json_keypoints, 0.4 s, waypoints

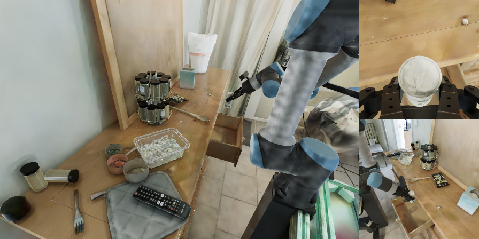R 380 -388 372, 67 -5 -74, -7 -100 0, 37. Camera 231 607 806, 36 -76 -54, -89 -46 6
{"arm": {"points": [300.4, -381.8, 460.9, 382.6, -358.9, 371.8, 378.4, -416.2, 371.7]}}

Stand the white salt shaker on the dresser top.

{"arm": {"points": [328.5, -387.2, 517.6, 409.4, -385.8, 428.4, 407.2, -405.7, 428.4]}}
